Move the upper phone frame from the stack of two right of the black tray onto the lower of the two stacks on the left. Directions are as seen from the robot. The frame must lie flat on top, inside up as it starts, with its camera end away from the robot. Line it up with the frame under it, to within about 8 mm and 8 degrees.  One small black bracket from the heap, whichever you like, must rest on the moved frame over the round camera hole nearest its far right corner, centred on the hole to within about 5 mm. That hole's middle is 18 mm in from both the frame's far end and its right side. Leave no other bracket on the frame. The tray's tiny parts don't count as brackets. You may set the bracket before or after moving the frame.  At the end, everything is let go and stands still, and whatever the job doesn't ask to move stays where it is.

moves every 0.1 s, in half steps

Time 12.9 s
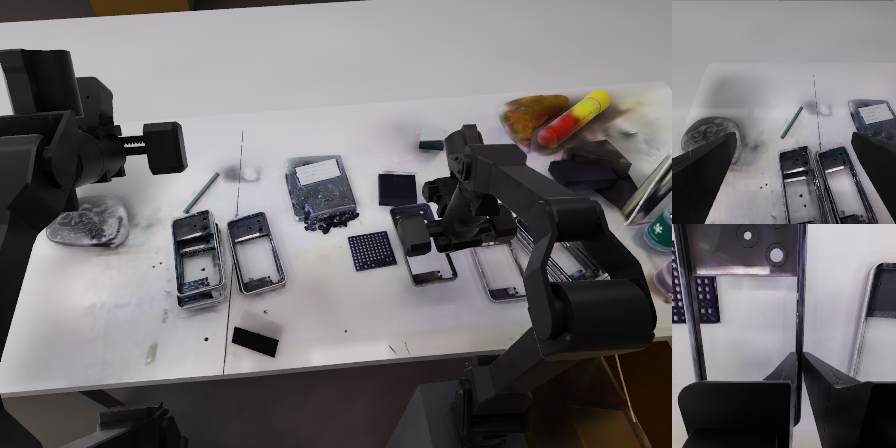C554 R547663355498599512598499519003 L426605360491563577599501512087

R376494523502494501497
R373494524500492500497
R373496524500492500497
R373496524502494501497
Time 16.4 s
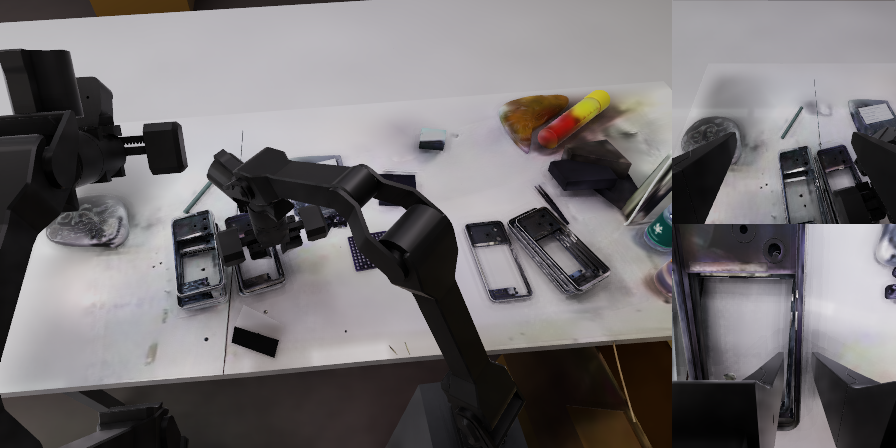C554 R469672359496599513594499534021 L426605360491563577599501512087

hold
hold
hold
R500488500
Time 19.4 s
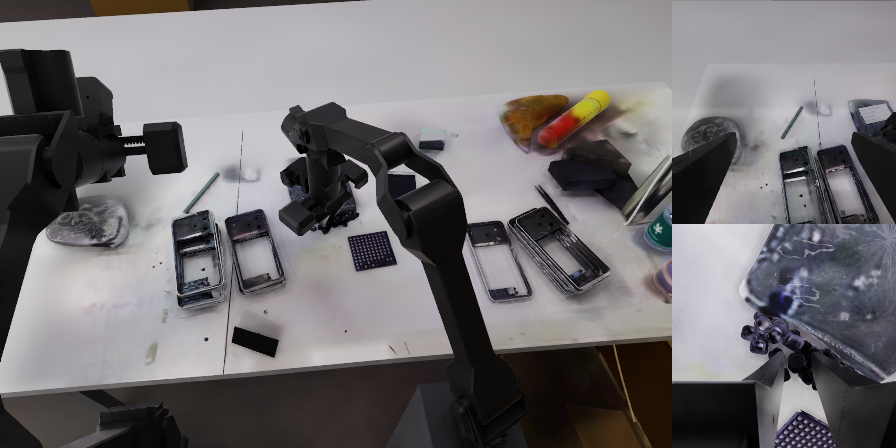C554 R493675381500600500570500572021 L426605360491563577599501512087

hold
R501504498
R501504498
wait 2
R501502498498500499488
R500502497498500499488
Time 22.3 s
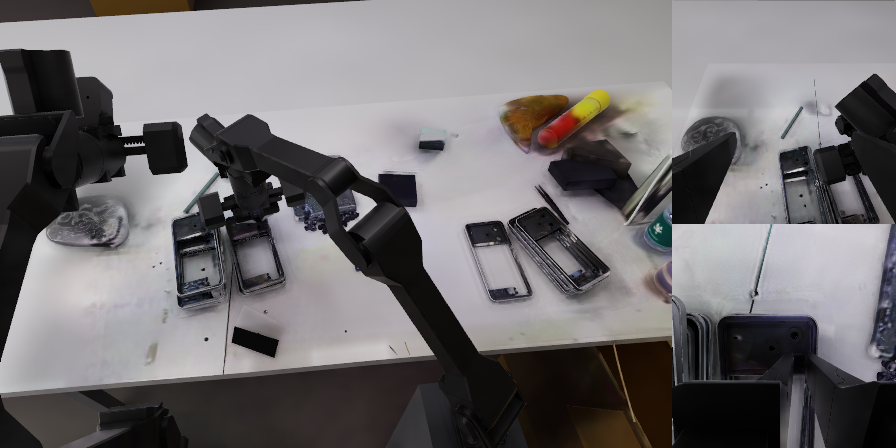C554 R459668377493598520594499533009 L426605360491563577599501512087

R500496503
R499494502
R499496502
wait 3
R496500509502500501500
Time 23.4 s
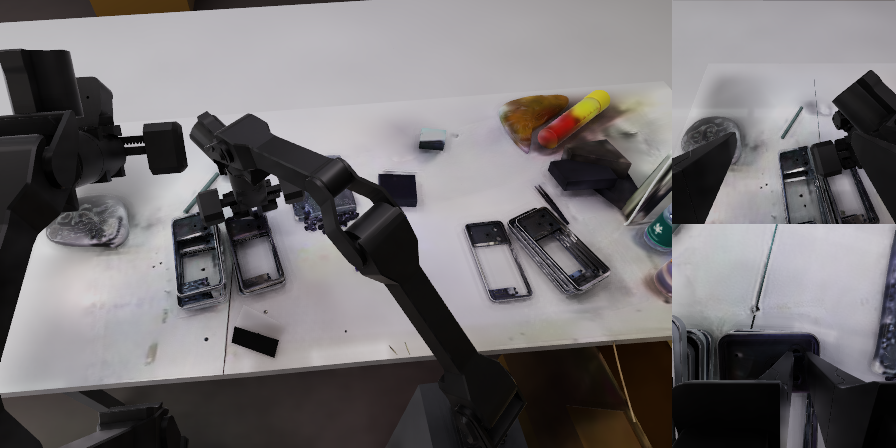C554 R458669380492597522594500533009 L426605360491563577599501512087

R498514503
R499508502
R502506501
hold
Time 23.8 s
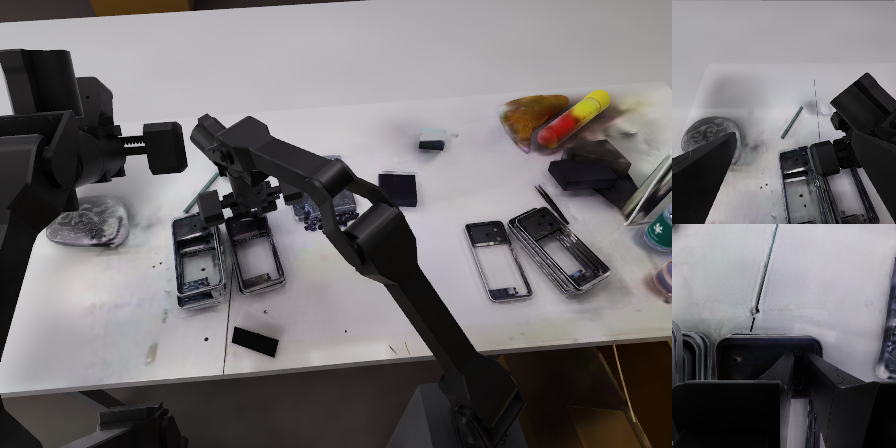C554 R457670380492597522594500533009 L426605360491563577599501512087

hold
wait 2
R500500500502500501507
R500500500500500500507
hold
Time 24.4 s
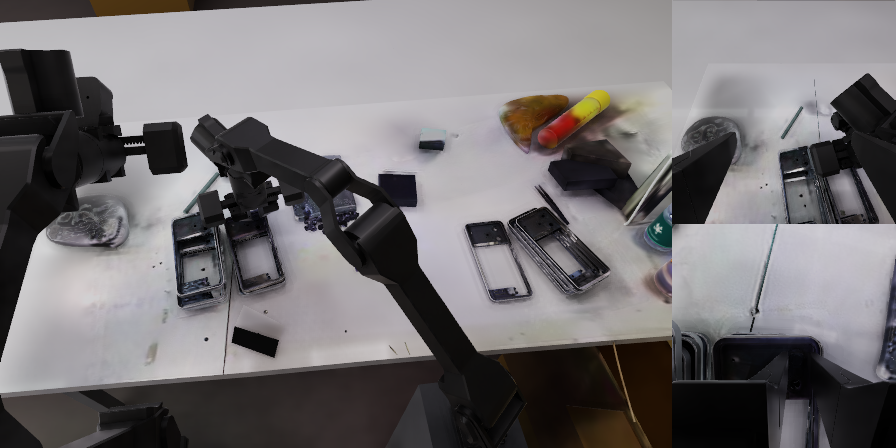C554 R457670380492597522594500533015 L426605360491563577599501512087

hold
hold
hold
R500490500
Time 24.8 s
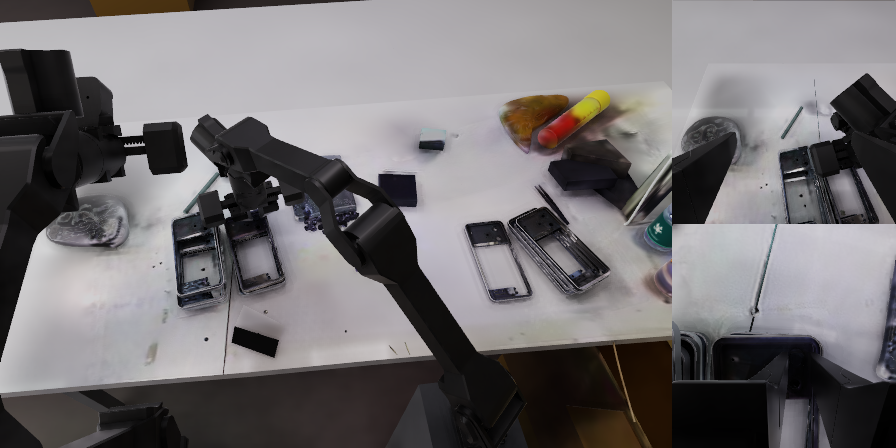C554 R458670380492597522594500533015 L426605360491563577599501512087

R500480500
R506460492
R509442484
R522444459
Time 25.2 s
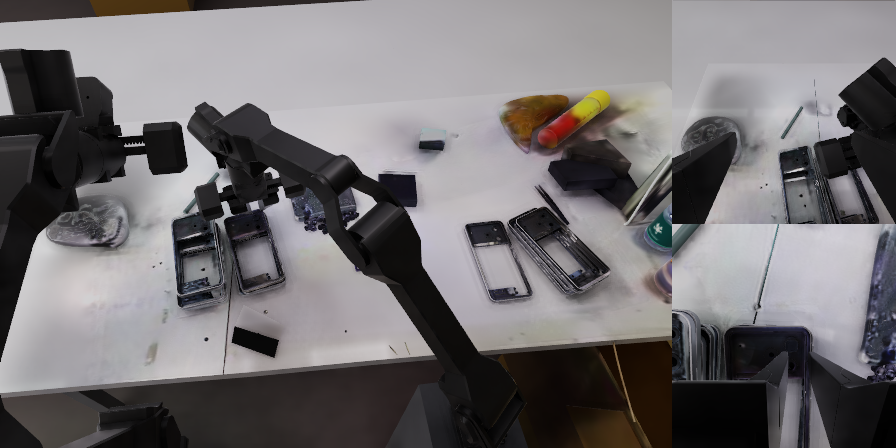C554 R459662378492597522594500534015 L426605360491563577599501512087

R534446440
R531466444
R523476462
R510488483
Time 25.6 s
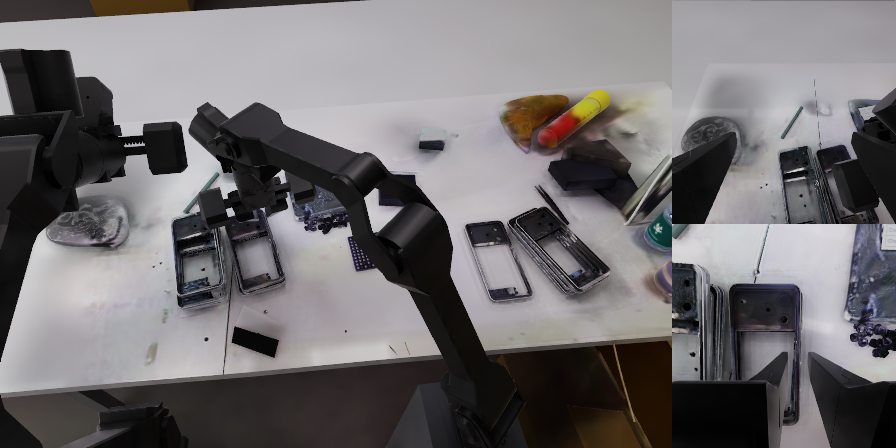C554 R464655369492597522594500534015 L426605360491563577599501512087

R506496495
hold
hold
hold
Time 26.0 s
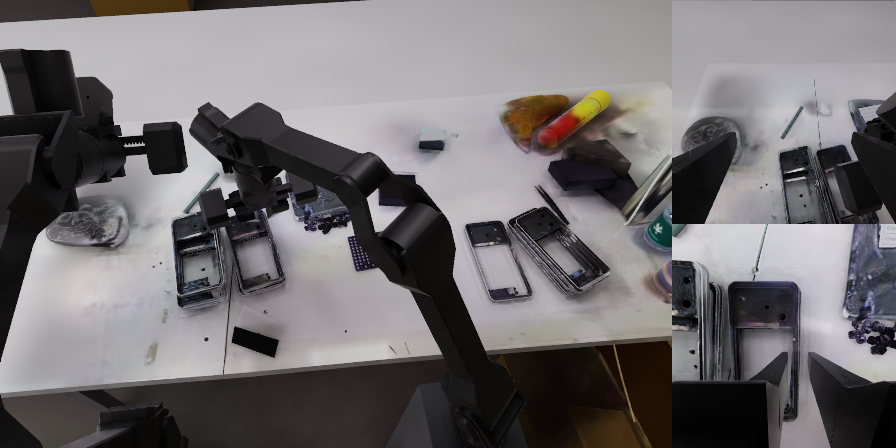C554 R465655368492597522594500534015 L426605360491563577599501512087

hold
hold
hold
hold
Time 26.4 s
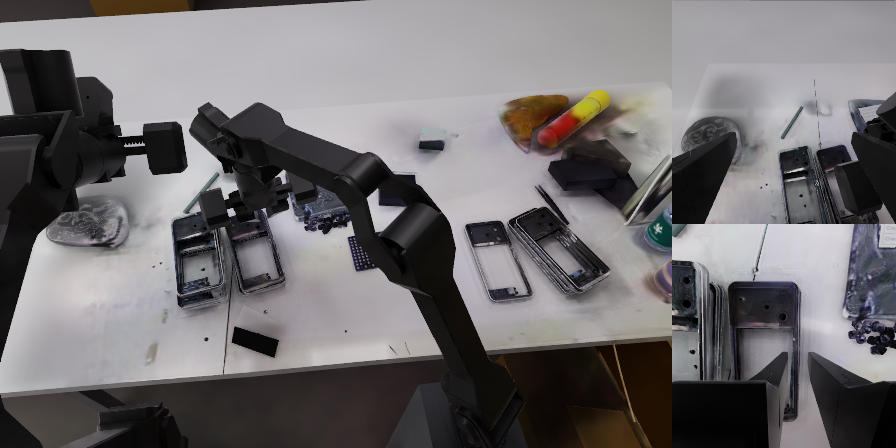C554 R465655368492597522594500534015 L426605360491563577599501512087

hold
hold
hold
hold
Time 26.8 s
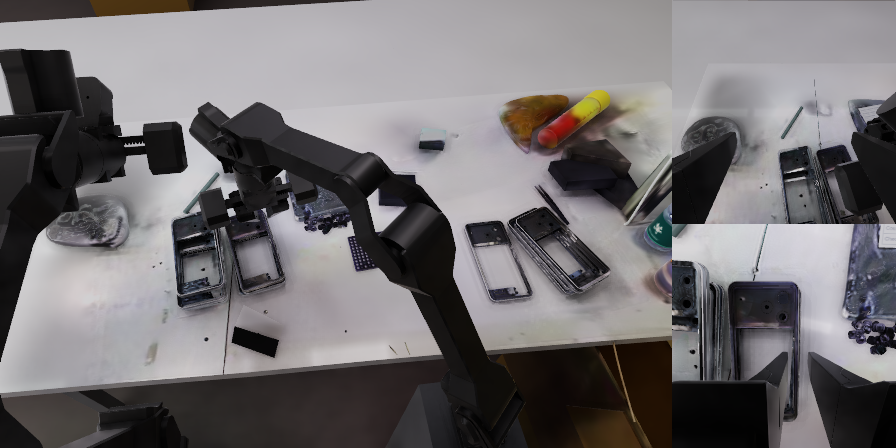C554 R465655368492597522594500534015 L426605360491563577599501512087

done
